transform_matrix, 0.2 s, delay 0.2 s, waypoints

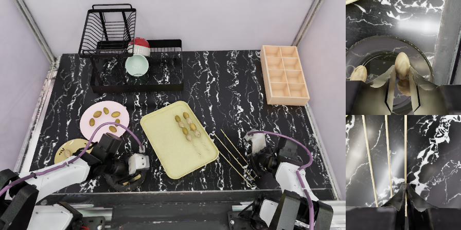R 200 -319 19, 54 33 -77, 51 -86 -1, 1. L 171 117 27, 7 -63 -77, -99 -11 1, 20. Camera -151 -25 956, 53 -1 -85, -4 -100 -1
right matrix: 0.669 0.511 0.540 0.200 0.389 -0.859 0.332 -0.319 0.633 -0.013 -0.774 0.019; gripper: 0.001
left matrix: 0.088 -0.994 0.066 0.171 -0.767 -0.110 -0.632 0.117 0.635 0.005 -0.772 0.027; gripper: 0.020

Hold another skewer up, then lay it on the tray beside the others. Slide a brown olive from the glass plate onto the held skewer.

right matrix: 0.665 0.517 0.539 0.201 0.400 -0.856 0.328 -0.321 0.631 -0.002 -0.776 0.022; gripper: 0.000
left matrix: 0.075 -0.995 0.067 0.171 -0.766 -0.101 -0.635 0.118 0.638 -0.004 -0.770 0.026; gripper: 0.019
